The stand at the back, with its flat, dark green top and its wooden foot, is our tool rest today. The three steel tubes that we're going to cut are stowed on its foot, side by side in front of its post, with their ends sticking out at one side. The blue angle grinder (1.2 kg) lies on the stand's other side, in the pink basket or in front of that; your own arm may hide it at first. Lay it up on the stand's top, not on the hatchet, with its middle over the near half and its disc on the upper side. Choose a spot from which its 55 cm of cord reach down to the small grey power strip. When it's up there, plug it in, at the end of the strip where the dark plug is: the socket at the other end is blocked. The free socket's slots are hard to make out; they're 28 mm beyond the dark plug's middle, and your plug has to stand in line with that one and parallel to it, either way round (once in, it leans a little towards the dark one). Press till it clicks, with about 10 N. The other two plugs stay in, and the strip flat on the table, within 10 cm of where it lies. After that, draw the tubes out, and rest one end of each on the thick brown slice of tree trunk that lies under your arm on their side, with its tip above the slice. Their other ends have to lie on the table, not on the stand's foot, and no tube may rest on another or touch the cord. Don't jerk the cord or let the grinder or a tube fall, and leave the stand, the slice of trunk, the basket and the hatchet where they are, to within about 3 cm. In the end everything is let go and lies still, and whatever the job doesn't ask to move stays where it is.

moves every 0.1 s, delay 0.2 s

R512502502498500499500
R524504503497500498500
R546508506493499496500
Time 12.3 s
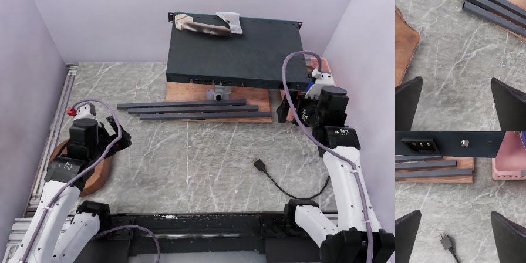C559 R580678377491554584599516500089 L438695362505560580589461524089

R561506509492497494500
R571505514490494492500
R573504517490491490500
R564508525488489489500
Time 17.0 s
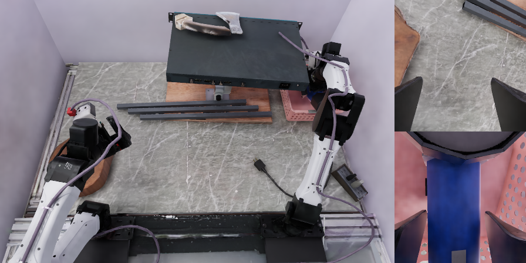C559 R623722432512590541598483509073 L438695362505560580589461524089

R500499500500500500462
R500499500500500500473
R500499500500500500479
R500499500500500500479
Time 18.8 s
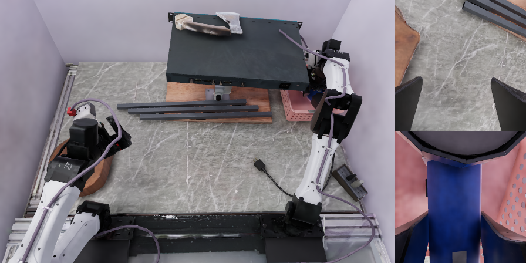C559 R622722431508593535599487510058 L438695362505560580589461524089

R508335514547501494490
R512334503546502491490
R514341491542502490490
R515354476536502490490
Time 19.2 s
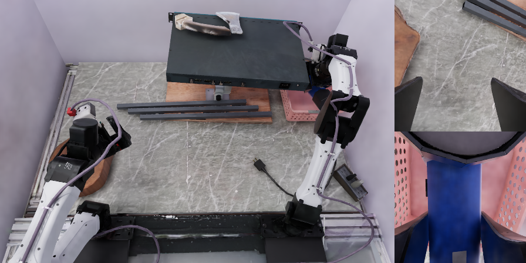C559 R619703427505588547599490509058 L438695362505560580589461524089

R513365466531501490490
R511375458527500489490
R509380453525499488490
R507382451524498488490
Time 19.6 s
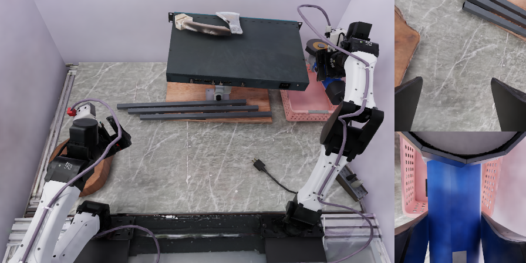C559 R621684419508583556599487505058 L438695362505560580589461524089

R505383451524498487490
R505387456525498487490
R505388461526498486490
R504394471528497486490
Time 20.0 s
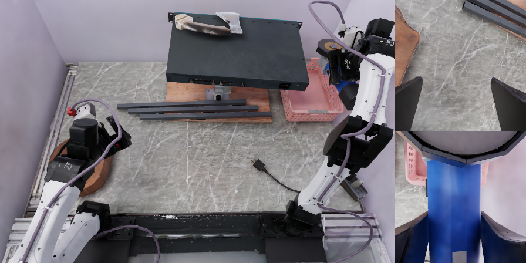C559 R622671403510584554599486505058 L438695362505560580589461524089

R503401478528497486490
R502414488527497487490
R501423495526497488490
R502429500526497488490
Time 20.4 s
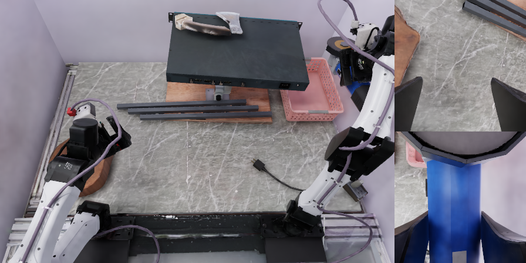C559 R623659393511583555598483505058 L438695362505560580589461524089

R503430503526498488490
R504429504527498488490
R505429505527499488490
R505431506527499488490
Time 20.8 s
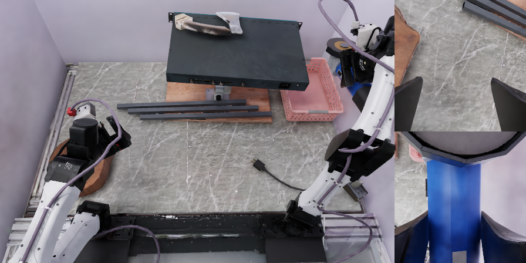C559 R622659391510583554598484507058 L438695362505560580589461524089

R504439505524499489490
R503452507520499490490
R504466512516499492490
R507481517511500494490
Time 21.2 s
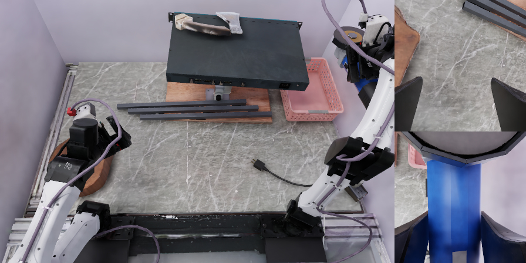C559 R622646388514575565597478505058 L438695362505560580589461524089

R510492521507500496490
R510497521505500497490
R509499519504500498490
R508500517504500498490
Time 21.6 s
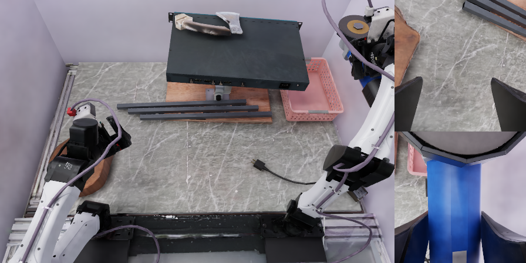C559 R621642388516570570597474503058 L438695362505560580589461524089

R507498514504500498490
R505495511504500498490
R504494508504500498490
R504494507504500498490
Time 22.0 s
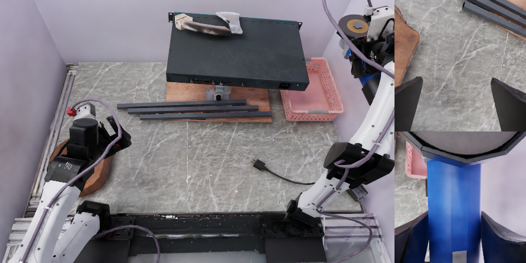C559 R622643390516570570597475504058 L438695362505560580589461524089

R504493507504501498490
R504493507504500498490
R503493507504500498490
R494493510505497497490
R483493513505493497490
R466493518505487497490
R450492522505482496490
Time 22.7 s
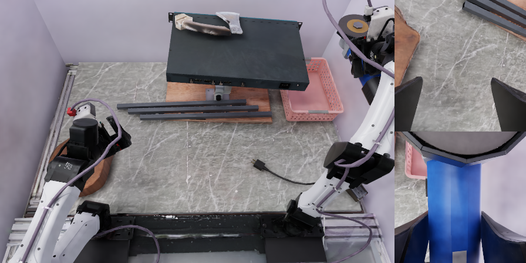C559 R622643391515570570597474504058 L438695362505560580589461524089

R439491524506478496490
R435491524506476496490
R437491523506476497490
R438490522507476497490
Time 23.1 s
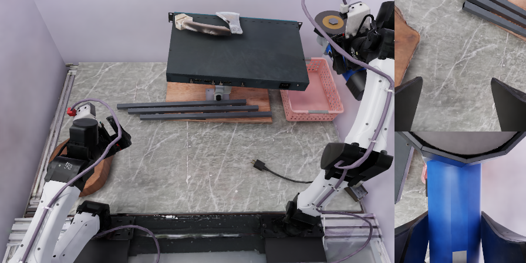C559 R607644397504570572594473521058 L438695362505560580589461524089

R438490524507476497490
R437490527507476498490
R438489529507477498490
R439489527507478499490
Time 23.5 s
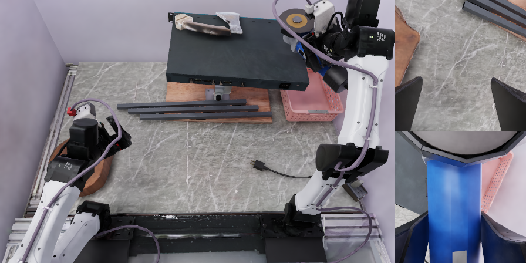C559 R588644402488570571585471543058 L438695362505560580589461524089

R447491521505483501490
R454495514503487503490
R461499509501490505490
R466502506499493506490
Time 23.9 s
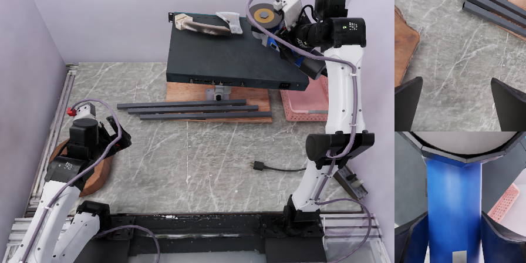C559 R570645412474568569574469559058 L438695362505560580589461524089

R475506504498495510490
R481508502497497514490
R485512500496497514490
R487513498496497513490
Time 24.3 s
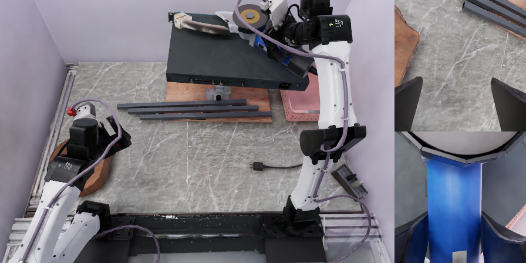C559 R562648415467568565572473564058 L438695362505560580589461524089

R488508495498497510490
R489506493499497508490
R489509492498497507490
R490512492497497507490
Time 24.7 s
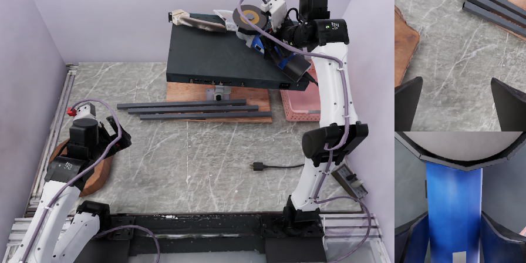C559 R561652416464567564573478565058 L438695362505560580589461524089

R490512492496498506490
R491512492495498506490
R491512492494498506490
R491512492494498506490
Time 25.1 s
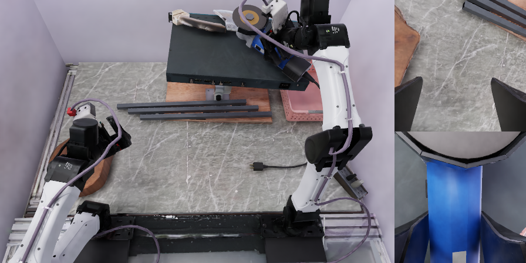C559 R561651416462564567573476564058 L438695362505560580589461524089

R491512492494498506490
R491512492494498505490
R491512492493498505490
R492512492493498504490
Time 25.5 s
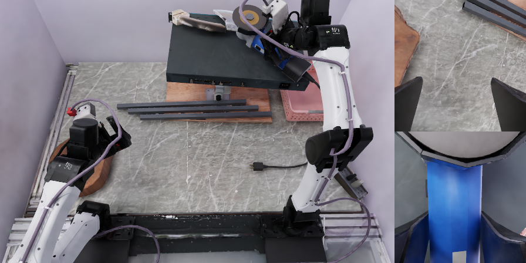C559 R561652416462564567573476564058 L438695362505560580589461524089

R493511493493498503490
R494511494494498502490
R497507495496499500490
hold
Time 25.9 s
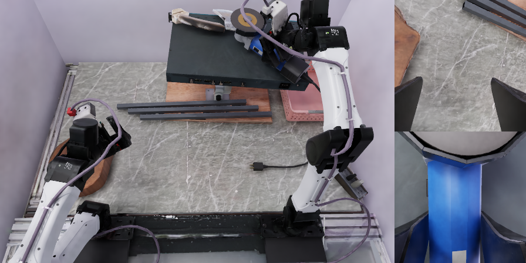C559 R559654415458565564573482566058 L438695362505560580589461524089

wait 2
R503494498
R505488496
R512487498500503499490
R519486500501506499490
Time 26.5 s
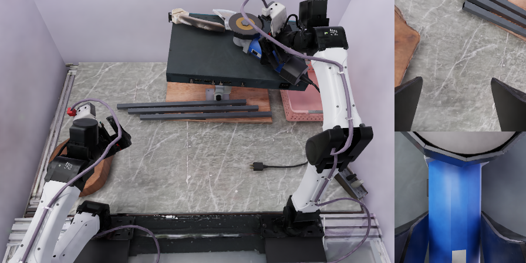C559 R559655414457566562573485567058 L438695362505560580589461524089

R526488503502509499490
R531490506503512499490
R531493507503512498490
R530496508504511497490
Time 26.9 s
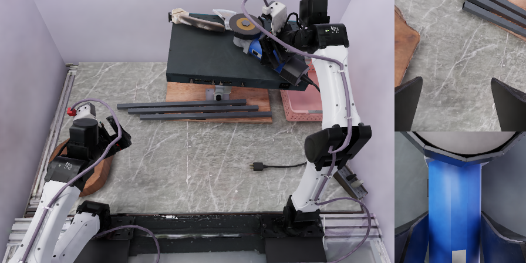C559 R559654414457567561574487566058 L438695362505560580589461524089

R525499508505509496490
R521502507505508496490
R521502507505507496490
R521501507503507496490
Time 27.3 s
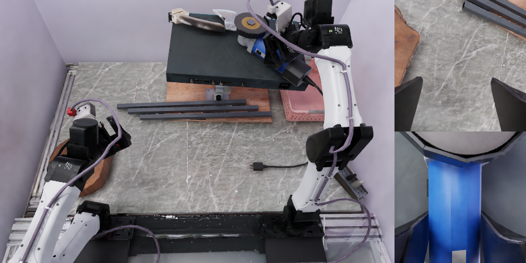C559 R562655414459566562577488563058 L438695362505560580589461524089

R521501506502507496490
R521502506502507496490
R521502506502507496490
R521502506502507496490
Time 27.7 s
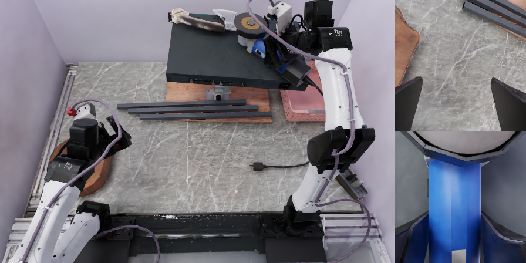C559 R562655414459565563577488563058 L438695362505560580589461524089

R520502506501507496490
R518502505501506496490
R513501502500505496490
R507501501500503497490
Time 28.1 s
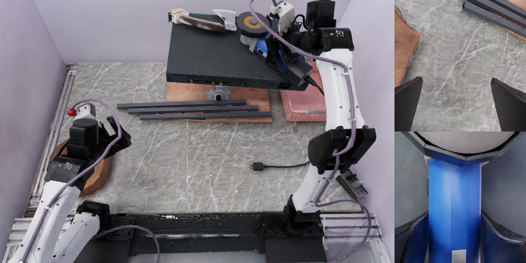C559 R564655415461565565578487561058 L438695362505560580589461524089

hold
R498501498
R498500498
R498501498500499499524
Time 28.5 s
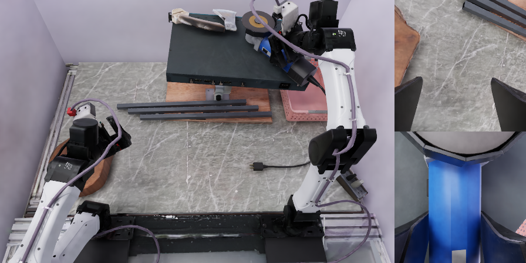C559 R567655416464565567580485558058 L438695362505560580589461524089

R498501498500499499524
R498501498500499499522
R496510494495498500500
R495520494491498501500
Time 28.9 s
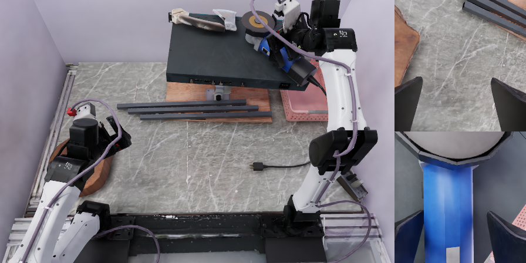C559 R568651417467561572581480555080 L438695362505560580589461524089

R496523495490498501500
R496522495490498501500
R497521496491499501500
R497516497493499501500
